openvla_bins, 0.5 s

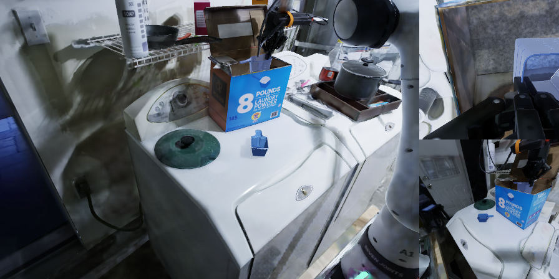R 235 -335 990, -7 76 65, -94 17 -30, 3. Camera 563, 2 -81 -58

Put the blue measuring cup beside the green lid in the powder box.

113 175 153 128 128 128 0
